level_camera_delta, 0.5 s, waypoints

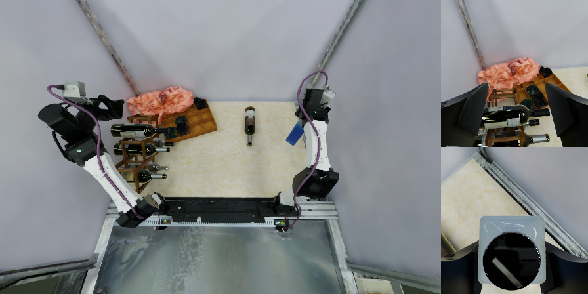R 426 680 532, 57 58 58, 71 1 -71, 59. L -426 467 454, 10 0 99, 99 -1 -10, 86. Camera 973, -2 88 47, 100 2 0

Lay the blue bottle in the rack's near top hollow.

R321437450517485551459 L500500500500500500501
